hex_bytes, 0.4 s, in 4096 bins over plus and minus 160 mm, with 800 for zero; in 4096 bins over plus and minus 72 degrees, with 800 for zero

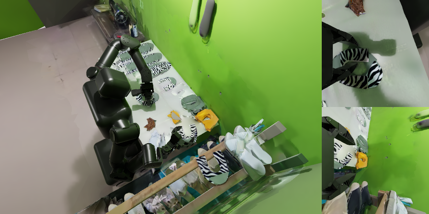R 181 1004 404, 68 28 67, 70 2 -71, 94. L -107 1218 760, 0 100 -1, -16 1 99, 62. Camera 1225, 0 86 51, 100 0 0

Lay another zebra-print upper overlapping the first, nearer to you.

8008008008008008000007F57F17EC8007FB8028B4
